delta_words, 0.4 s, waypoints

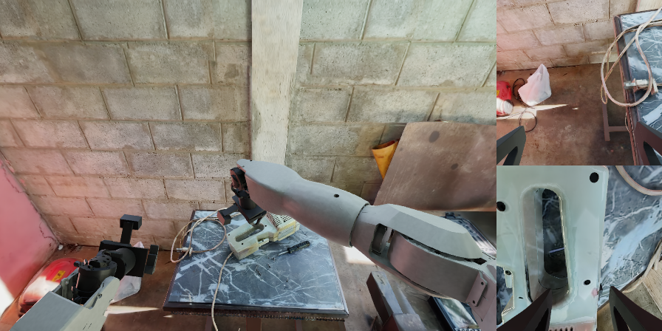R 6 621 564, 8 99 12, -54 -6 84, 47. L -303 568 407, -8 64 76, 99 17 -4, 89. Base. Camera 708, 0 58 82, 100 1 0

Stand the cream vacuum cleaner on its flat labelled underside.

R right 2 down 45 away 9 tipaway 0 close 1 L right 0 tipaway 0 close 1 B500500500
